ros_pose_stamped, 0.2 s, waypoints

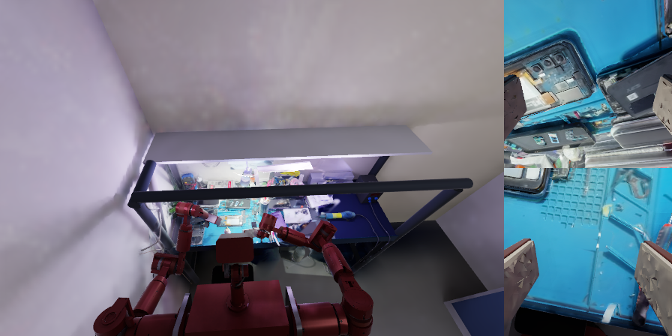R 458 -76 68, 46 13 -88, 14 -99 -8, 55. L 542 163 76, 32 -15 -94, 42 91 0, 74. Camera -62 -35 1186, 68 -4 -73, -6 -100 0
right_pose: {position: {x: 0.4579, y: -0.0757, z: 0.0676}, orientation: {x: -0.967, y: -0.059, z: -0.243, w: 0.055}}
right_gripper: {position: 0.0551}
left_pose: {position: {x: 0.5415, y: 0.1628, z: 0.0756}, orientation: {x: 0.212, y: 0.961, z: -0.038, w: 0.173}}
left_gripper: {position: 0.0740}

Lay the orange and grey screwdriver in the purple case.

right_pose: {position: {x: 0.4663, y: -0.1135, z: 0.0712}, orientation: {x: -0.985, y: 0.048, z: -0.167, w: 0.007}}
right_gripper: {position: 0.0468}
